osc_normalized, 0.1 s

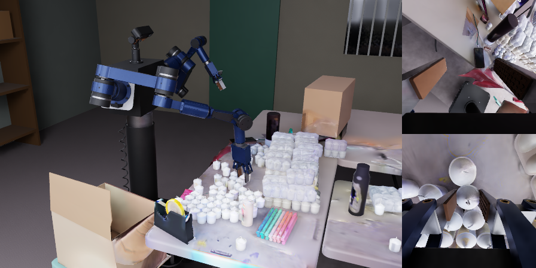R 569 -145 33, 7 16 -98, 90 -44 -1, 34. L 273 485 298, 55 0 -83, 47 -83 31, 75. Camera 932 -1742 847, -32 88 -34, 94 34 0

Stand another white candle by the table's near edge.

[-0.003, 0.004, 0.116, 0.000, 0.000, 0.000, 0.33, 0.000, 0.000, 0.000, 0.000, 0.000, 0.000, -0.99]
